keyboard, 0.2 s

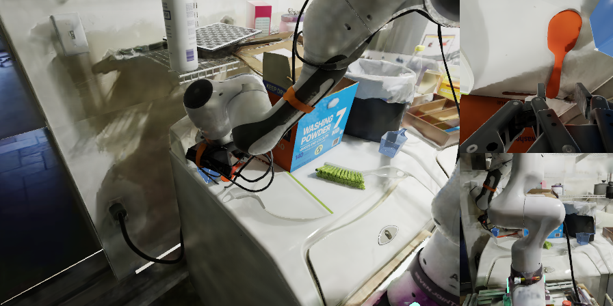R 19 501 686, 25 83 50, -85 -6 53, 35. Camera 559, 0 58 82, 100 0 0

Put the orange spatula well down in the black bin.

> d2 f14 w4
